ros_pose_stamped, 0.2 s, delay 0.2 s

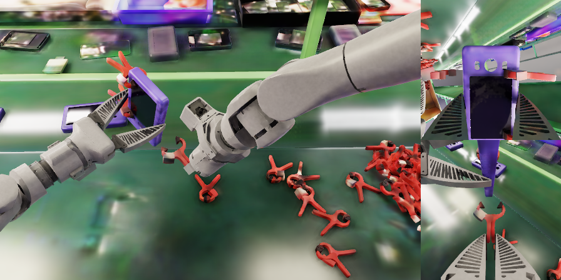R 530 35 160, 38 33 -87, 69 -72 3, 17. L 626 146 248, 71 -70 0, 67 68 30, 109. Camera 28 4 813, 67 -1 -75, -2 -100 0
right_pose: {position: {x: 0.5301, y: 0.0351, z: 0.1602}, orientation: {x: -0.895, y: -0.364, z: -0.246, w: 0.083}}
right_gripper: {position: 0.0172}
left_pose: {position: {x: 0.6264, y: 0.1462, z: 0.2484}, orientation: {x: 0.365, y: 0.606, z: -0.166, w: 0.687}}
left_gripper: {position: 0.1092}

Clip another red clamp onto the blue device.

right_pose: {position: {x: 0.5396, y: 0.0457, z: 0.1709}, orientation: {x: -0.892, y: -0.366, z: -0.252, w: 0.080}}
right_gripper: {position: 0.0000}
left_pose: {position: {x: 0.6265, y: 0.1465, z: 0.2485}, orientation: {x: 0.365, y: 0.607, z: -0.167, w: 0.686}}
left_gripper: {position: 0.0699}
